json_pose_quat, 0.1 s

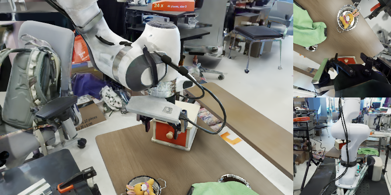R 574 114 132, 8 6 -99, -60 80 1, 84. Camera 239 -358 601, 44 74 -50, 86 -51 0
{"arm": {"position": [0.574, 0.114, 0.132], "rotation": [0.047, -0.314, 0.948, 0.018], "gripper": 0.084}}

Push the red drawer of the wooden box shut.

{"done": true}
